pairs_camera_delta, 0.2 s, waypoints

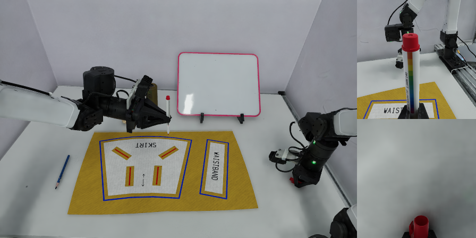R 385 201 724, -4 76 65, 58 -51 63, 14. L -35 -4 596, 98 20 -5, -17 67 -72, 9. Camera 620, 4 -76 -65

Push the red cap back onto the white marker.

R: position x=-12 y=-20 z=-29 rotation rx=-1.8 ry=-1.9 rz=+1.5 grip=-14 | L: position x=+0 y=+0 z=+0 rotation rx=-0.1 ry=+0.0 rz=+0.1 grip=-9
